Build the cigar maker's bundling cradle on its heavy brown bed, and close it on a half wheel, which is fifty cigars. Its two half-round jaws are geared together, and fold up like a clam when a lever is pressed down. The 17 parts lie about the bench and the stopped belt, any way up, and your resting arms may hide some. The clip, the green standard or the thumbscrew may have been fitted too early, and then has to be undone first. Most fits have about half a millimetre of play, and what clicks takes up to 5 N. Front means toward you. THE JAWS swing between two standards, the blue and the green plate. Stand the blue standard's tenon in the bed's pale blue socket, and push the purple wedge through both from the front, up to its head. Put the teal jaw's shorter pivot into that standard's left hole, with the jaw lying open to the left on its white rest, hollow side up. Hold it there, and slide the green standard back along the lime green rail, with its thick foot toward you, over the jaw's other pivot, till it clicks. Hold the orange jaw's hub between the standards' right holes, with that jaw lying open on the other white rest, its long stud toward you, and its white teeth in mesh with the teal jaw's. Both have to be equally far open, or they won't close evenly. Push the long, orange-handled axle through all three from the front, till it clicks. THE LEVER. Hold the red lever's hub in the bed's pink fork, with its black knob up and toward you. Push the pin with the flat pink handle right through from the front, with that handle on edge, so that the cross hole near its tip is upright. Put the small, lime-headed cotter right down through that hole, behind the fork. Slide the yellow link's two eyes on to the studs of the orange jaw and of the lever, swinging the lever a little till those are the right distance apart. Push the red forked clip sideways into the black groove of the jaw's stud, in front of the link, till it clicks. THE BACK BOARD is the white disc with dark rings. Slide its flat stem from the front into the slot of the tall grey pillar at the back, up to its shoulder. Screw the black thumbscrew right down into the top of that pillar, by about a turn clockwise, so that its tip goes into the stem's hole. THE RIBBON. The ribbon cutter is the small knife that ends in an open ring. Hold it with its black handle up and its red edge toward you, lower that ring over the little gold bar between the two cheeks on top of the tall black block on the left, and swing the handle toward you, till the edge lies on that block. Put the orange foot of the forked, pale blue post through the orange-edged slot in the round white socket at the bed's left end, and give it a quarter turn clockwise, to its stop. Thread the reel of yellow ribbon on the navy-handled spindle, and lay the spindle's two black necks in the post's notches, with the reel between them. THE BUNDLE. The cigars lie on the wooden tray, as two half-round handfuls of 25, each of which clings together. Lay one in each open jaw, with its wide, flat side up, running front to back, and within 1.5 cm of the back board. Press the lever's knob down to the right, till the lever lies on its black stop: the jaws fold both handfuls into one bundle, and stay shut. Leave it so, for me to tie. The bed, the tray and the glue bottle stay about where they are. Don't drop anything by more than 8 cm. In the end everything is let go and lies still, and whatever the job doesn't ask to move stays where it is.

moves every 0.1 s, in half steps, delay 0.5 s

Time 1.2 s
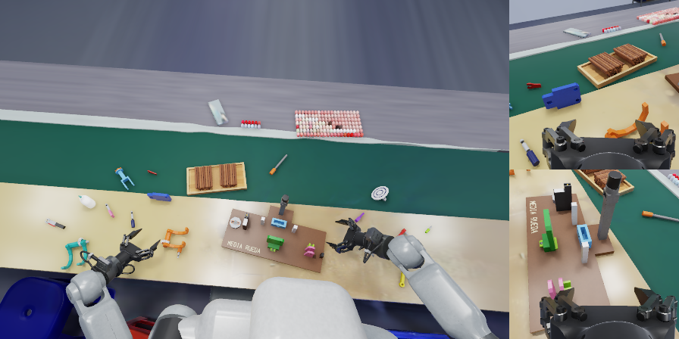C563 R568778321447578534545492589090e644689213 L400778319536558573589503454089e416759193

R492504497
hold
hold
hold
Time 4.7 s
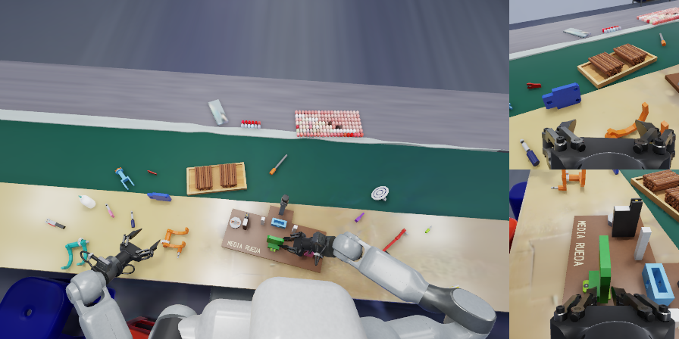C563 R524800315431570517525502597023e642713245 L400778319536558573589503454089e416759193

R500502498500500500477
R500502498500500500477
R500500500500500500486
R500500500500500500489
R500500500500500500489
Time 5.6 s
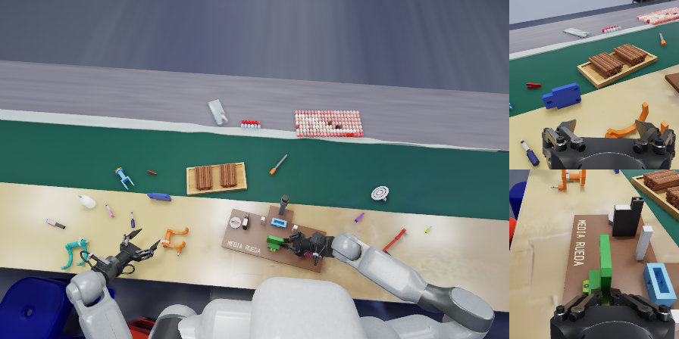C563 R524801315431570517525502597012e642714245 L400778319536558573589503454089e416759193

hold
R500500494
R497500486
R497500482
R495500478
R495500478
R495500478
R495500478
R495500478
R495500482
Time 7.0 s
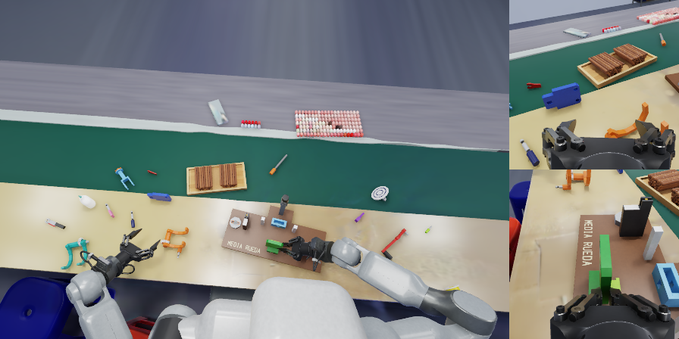C563 R523801311431570517526501597012e643713243 L400778319536558573589503454089e416759193

R497500486
R497500484
R497500488
R498500492
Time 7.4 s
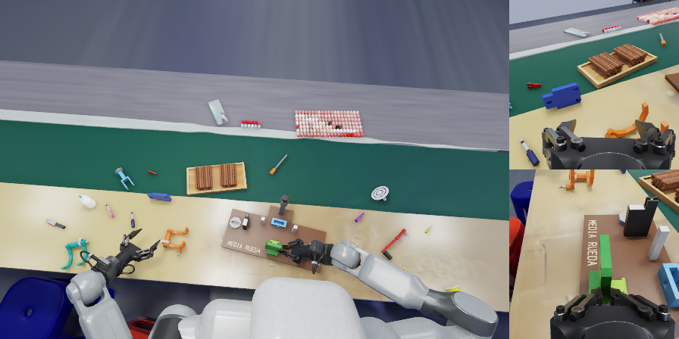C563 R522801308431570517526501597012e643712242 L400778319536558573589503454089e416759193

hold
hold
hold
R500500498502500500516
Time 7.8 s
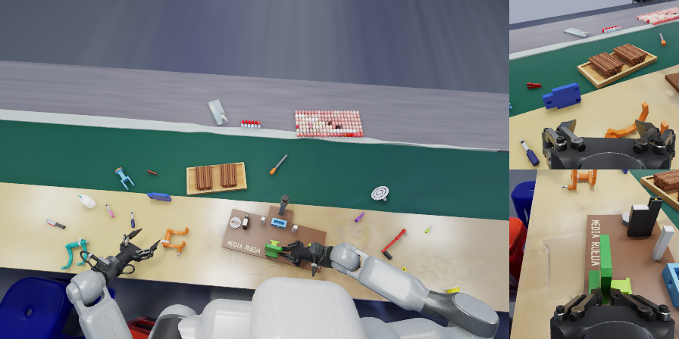C563 R522801306431570517526502597012e643712242 L400778319536558573589503454089e416759193

R500500498502500500516
R502500498500500500514
hold
hold
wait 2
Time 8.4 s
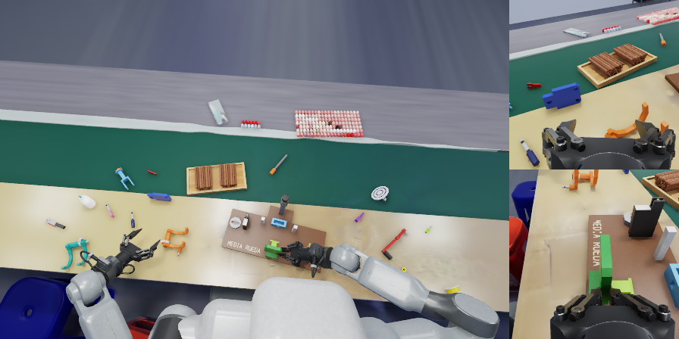C563 R521801306431570517525501597017e643712241 L400778319536558573589503454089e416759193

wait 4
L498500500e496498500
L490502499496502504500e482490499
L478506497493504510500e464478500
L468510496489508515500e446466501
L458512497485510517500e432454504
L450512499483512521500e418442509
L444510501481514523500e411430516
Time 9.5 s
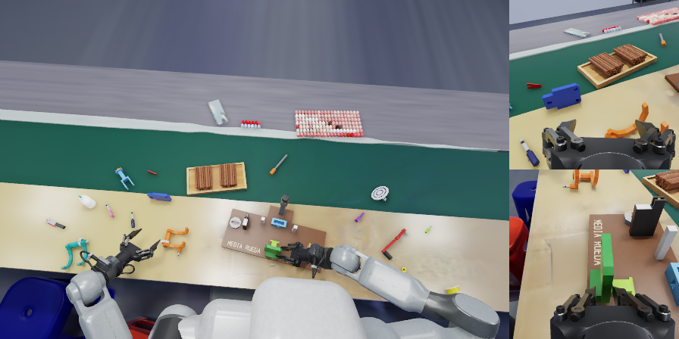C563 R522801306431570517525501597026e643711241 L400778319536558573589503454089e415758193

L442508504478516527500e407418526
L440506510476518530500e404408538
L443502518476520532500e407400552
L443502526476522534500e412394568
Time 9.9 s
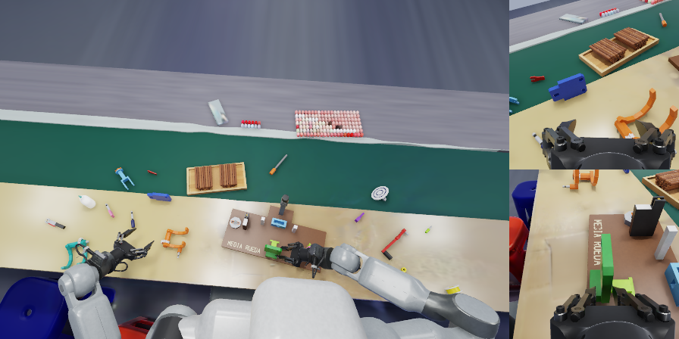C563 R522801306431570517525501597026e643711241 L393779319533567566585509448089e404751194

L452500535474524534500e419390583
L461500545474526534500e430390600
L473502554476528534500e445394614
L486506561476528534500e462400625
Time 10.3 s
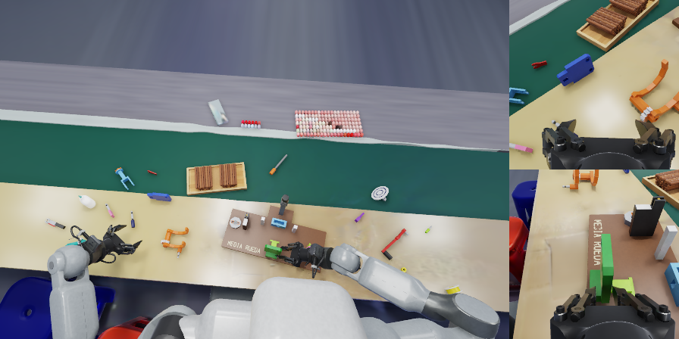C563 R522801306431570517525501597026e643711241 L382780321525582551576516436089e385734201

L500508566476530532500e476410636
L514514571478532529500e493422643
L529520572480532527500e509436644
L544526571482530525500e523450643
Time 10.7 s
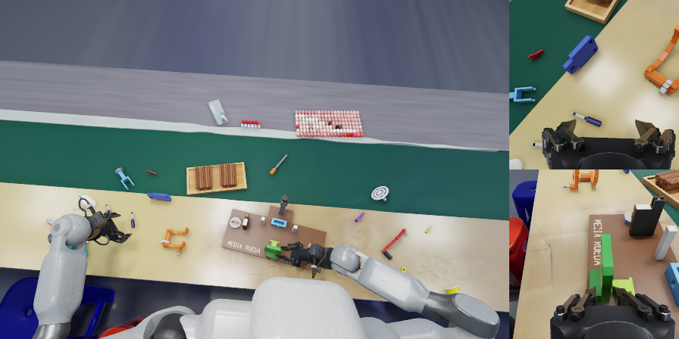C563 R522801306431570517525501597026e643711241 L373779329512594533558520421089e370712219

L552528567484530525500e534460636
L560536562483530523500e544474630
L567540554485528519500e551486617
L569540548487526515500e552494603
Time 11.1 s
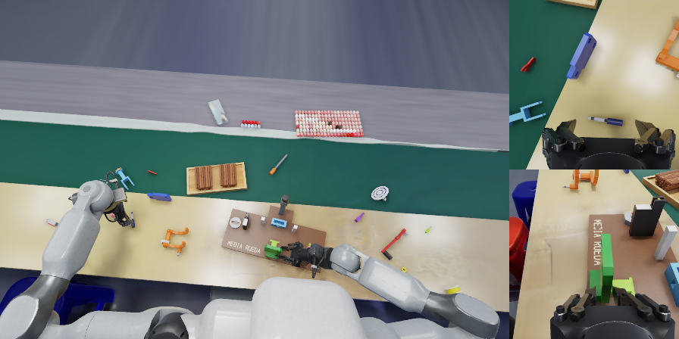C563 R522801306431570517525501597026e643711241 L375781343496599517535517408089e366695246

L567538540491522513500e551500587
L560536530493518510500e546504571
L549532521493516508500e540506556
L537524516494512506500e531506540
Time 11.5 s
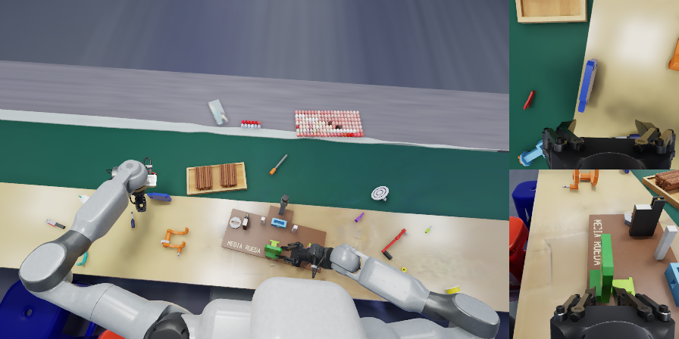C563 R522801306431570517525501597026e643711241 L385786356483598509514511402089e372687270

L521514509498506502500e517504521
L506506502e506502506
hold
hold
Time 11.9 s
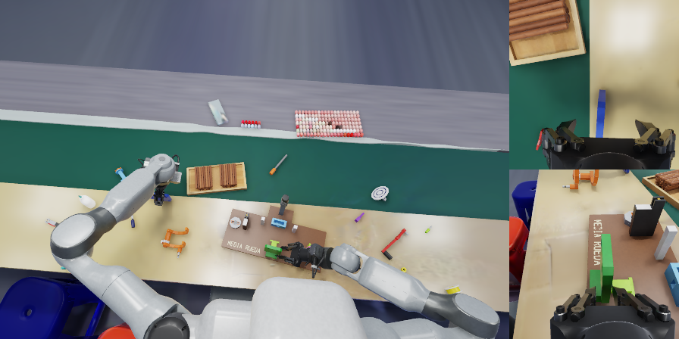C563 R522801306431570517525501597026e643711241 L401794365475597505495504400089e383687289

hold
hold
L500500500500500500460
L500500500500500500460
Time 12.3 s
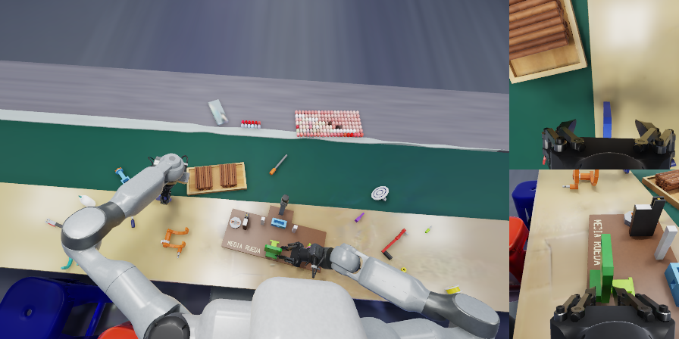C563 R522801306431570517525501597026e643711241 L404796366473596505491502400089e386688294

L500500500500500500460
L500500500500500500462
L500500500500500500474
L500500500500500500486
hold
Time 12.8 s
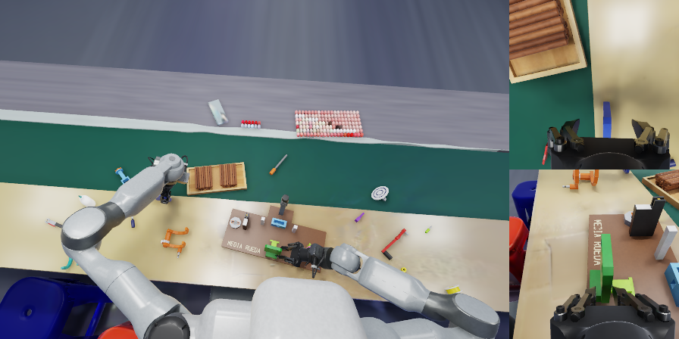C563 R522801306431570517525501597026e643711241 L404796366473596504491502400070e386688294

hold
hold
hold
L498508500
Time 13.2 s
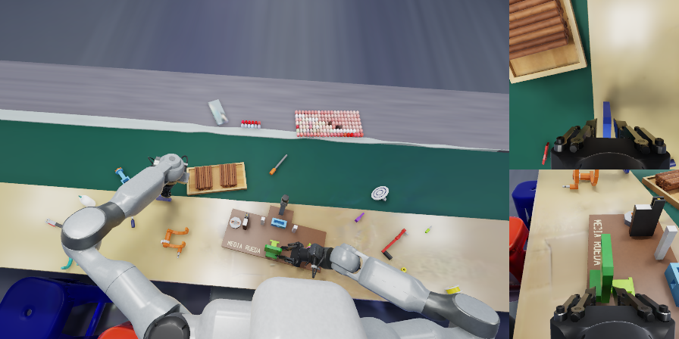C563 R522801306431570517525501597026e643711241 L404796366473596504491502400026e386688294

L496516498
L494520496
L494520496
L494516498
L496516496
L496512498
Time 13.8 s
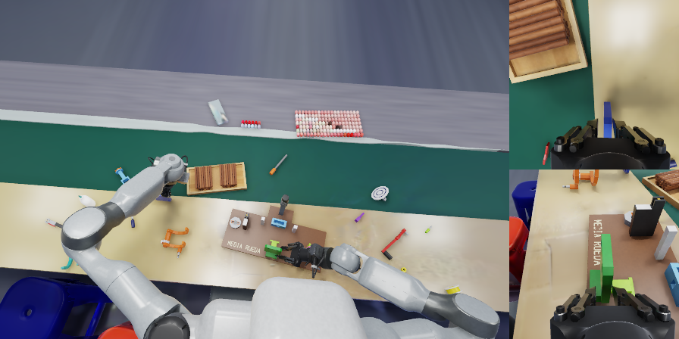C563 R522801306431570517525501597026e643711241 L404797366474596505491503400024e386688294

L498512498
L498510500
L498512500
L498512500
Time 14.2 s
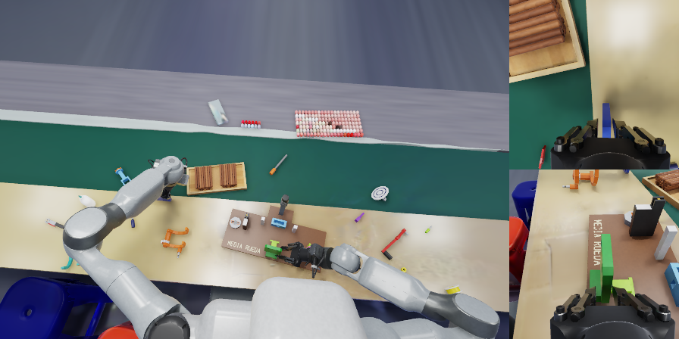C563 R522801306431570517525501597026e643711241 L403801366474596505491502400024e386689294

L498512498e506496508
L498510500e506496508
L496508502
L496508502
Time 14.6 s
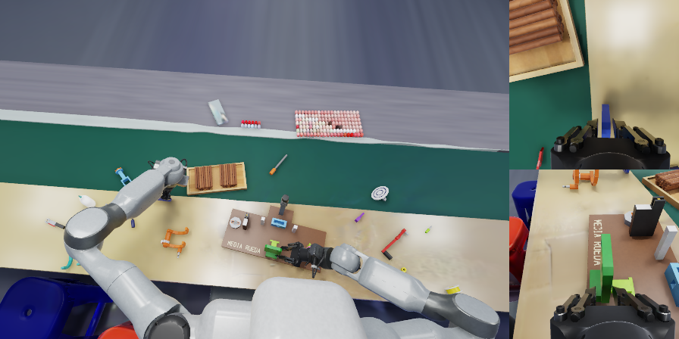C563 R522801306431570517525501597026e643711241 L402803366473596505491502400024e386690294

L498510500
L498510500
L498510500
L500508500
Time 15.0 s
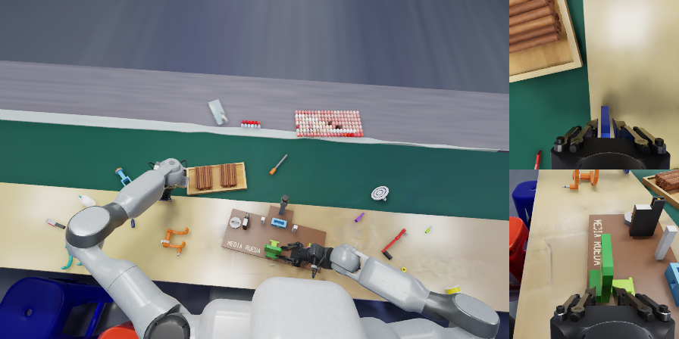C563 R522801306431570517525501597026e643711241 L402805366474596504491502400024e387690295

hold
hold
hold
hold
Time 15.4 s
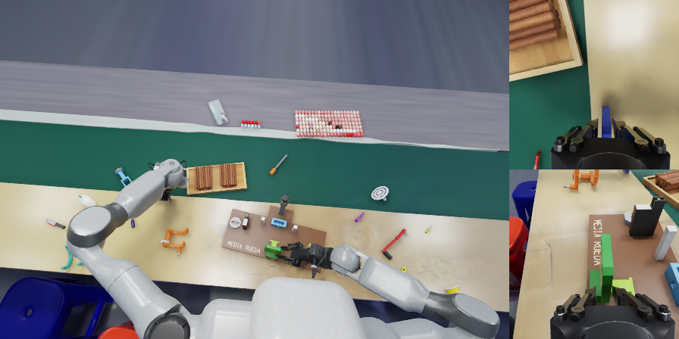C563 R522801306431570517525501597026e643711241 L401806366473596505491502400024e387691295

L500500500498500500476
L500500500498500500476
L500500500500500500486
L500500500500500500489
L500500500500500500489
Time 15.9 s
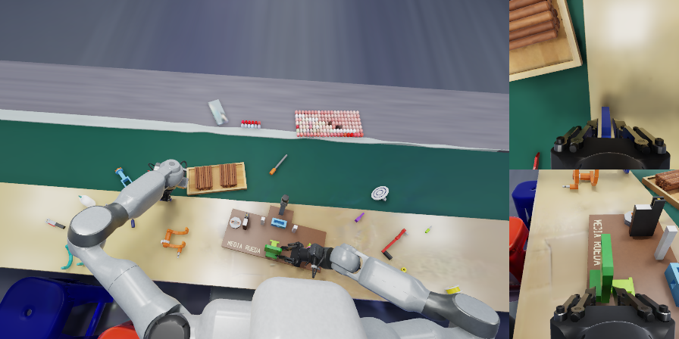C563 R522801306431570517525501597026e643711241 L401807366473596504491502400024e387691295

L500500500500500500488
hold
hold
hold
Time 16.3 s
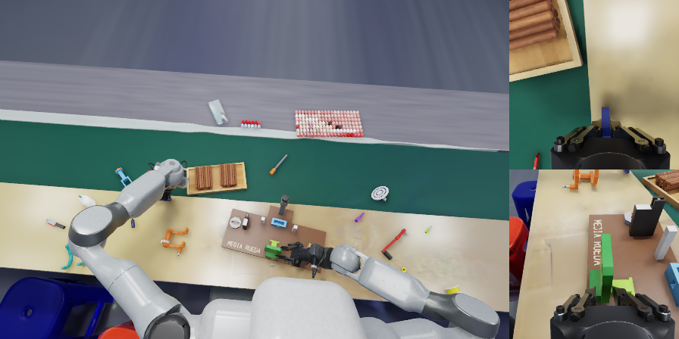C563 R522801306431570517525501597026e643711241 L401807366473596504491502400012e388690296

hold
L526480498498500492490e498490496
L592428490492502472490e496466492
L663360484487508451490e491440485
L693310474486518443490e491428479
L670308463489524451490e491434477
L608364465494520468490e493456480
L543442483499510488490e497480490
L506488494
hold
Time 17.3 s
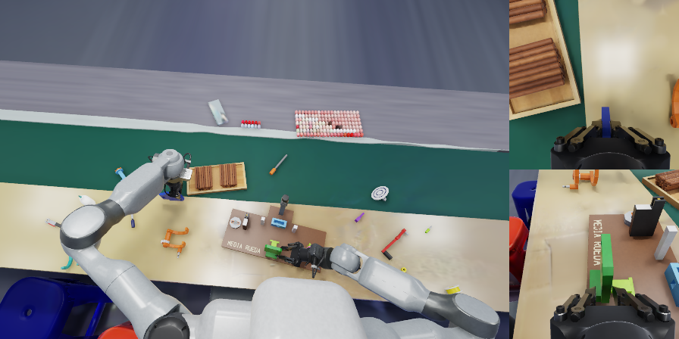C563 R522801306431570517525501597026e643711241 L424789361498600495487495401012e387684294

hold
hold
L510500499500500496490e500500502
L544500491497504486490e504502506
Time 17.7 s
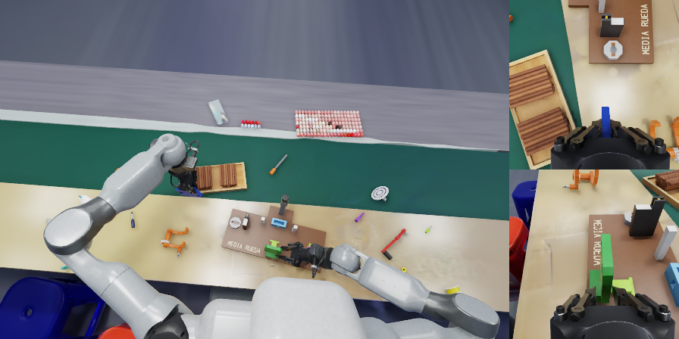C563 R522801306431570517525501597026e643711241 L443767356516598491476495403012e386676291

L585498483494508474490e509504511
L625492472494510464490e511508517
L652480465493510454490e513510519
L670468457491508448490e515510521
L674454455487504445490e519512523
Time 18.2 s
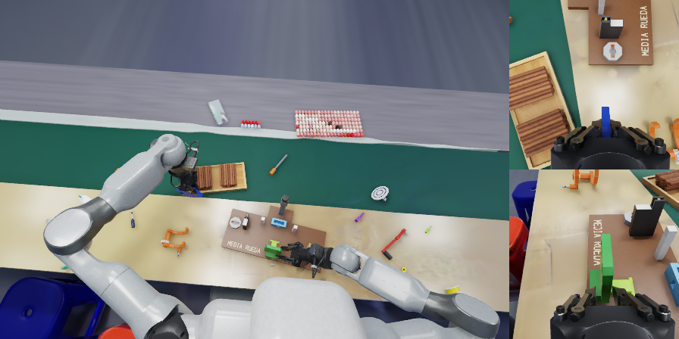C563 R522801306431570517525501597026e643711241 L443767356517598491476495403012e386676291

L670438455487502445490e519514523
L654430460487498447490e517514521
L634424466485496453490e517512519
L607432473486496461490e515512517
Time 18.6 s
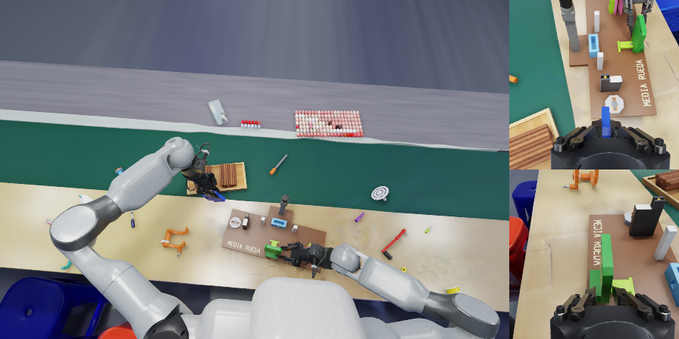C563 R522801306431570517525501597026e643711241 L471763350545588484469498405012e388677294

L577444483488496469490e513510513
L543466489493498482490e506506508
L518488495498498494490e502502504
L506496500
